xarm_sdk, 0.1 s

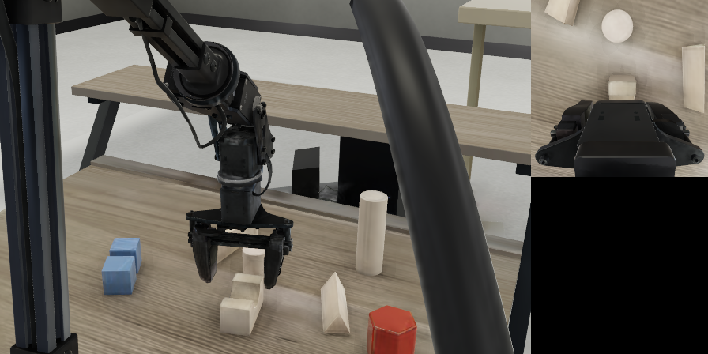R 284 45 52, 0 -1 -100, 28 -96 1, 51. Camera -190 -231 378, 82 43 -39, 46 -89 0
arm.set_servo_cartesian([284.3, 45.3, 51.5, 179.6, -0.2, 16.3])
arm.set_gripper_position(841)

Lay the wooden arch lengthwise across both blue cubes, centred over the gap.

arm.set_servo_cartesian([283.7, 43.4, 51.8, 179.8, 0.8, 16.3])
arm.set_gripper_position(848)
